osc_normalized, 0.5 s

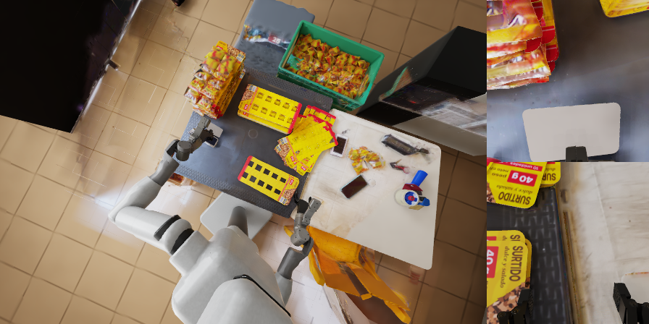R 406 -138 38, 72 20 -66, 30 -95 5, 72. L 322 501 73, 66 14 -74, 20 -98 0, 0. Camera 252 190 983, 7 6 -100, 68 -74 0

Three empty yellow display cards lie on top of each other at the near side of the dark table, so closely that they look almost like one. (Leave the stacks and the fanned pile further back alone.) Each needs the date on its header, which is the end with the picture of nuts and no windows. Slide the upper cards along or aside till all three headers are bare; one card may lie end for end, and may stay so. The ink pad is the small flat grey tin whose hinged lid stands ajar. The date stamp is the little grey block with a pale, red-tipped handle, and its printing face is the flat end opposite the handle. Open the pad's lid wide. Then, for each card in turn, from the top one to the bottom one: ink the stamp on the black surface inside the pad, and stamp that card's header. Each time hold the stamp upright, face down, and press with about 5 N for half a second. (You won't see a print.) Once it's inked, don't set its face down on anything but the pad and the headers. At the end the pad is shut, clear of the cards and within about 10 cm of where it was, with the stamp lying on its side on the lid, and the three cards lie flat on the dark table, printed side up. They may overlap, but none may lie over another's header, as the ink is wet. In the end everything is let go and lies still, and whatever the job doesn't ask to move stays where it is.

[0.024, -0.023, -0.054, -0.007, 0.007, 0.027, -1.00, -0.271, 0.126, 0.137, 0.002, 0.016, -0.034, 0.61]
